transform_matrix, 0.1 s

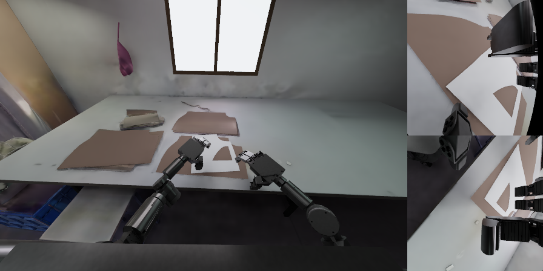R 463 -238 106, 25 12 -96, -96 -6 -26, 124, tips -60 -28 152, -102 -169 146, -78 -190 142, -6 -90 64. L 588 25 89, 16 -8 -98, 97 -15 17, 129, tips -62 47 147, -94 191 126, -73 218 120, -11 105 33. Base. Camera 52 -1 666, 79 0 -61, 1 -100 1
right matrix: 0.088 -0.964 0.252 0.463 -0.991 -0.059 0.120 -0.238 -0.100 -0.260 -0.960 0.106; gripper: 0.124; thumb: -0.060 -0.028 0.152; index: -0.102 -0.169 0.146; middle: -0.078 -0.190 0.142; ring: -0.006 -0.090 0.064
left matrix: 0.159 0.974 0.162 0.588 0.986 -0.148 -0.077 0.025 -0.051 0.172 -0.984 0.089; gripper: 0.129; thumb: -0.062 0.047 0.147; index: -0.094 0.191 0.126; middle: -0.073 0.218 0.120; ring: -0.011 0.105 0.033
base: 0.000 0.000 0.000

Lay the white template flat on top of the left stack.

right matrix: 0.087 -0.963 0.254 0.463 -0.991 -0.058 0.119 -0.238 -0.100 -0.262 -0.960 0.106; middle: -0.079 -0.190 0.142
left index: -0.095 0.192 0.126; ring: -0.011 0.105 0.032
base: 0.010 -0.003 0.000
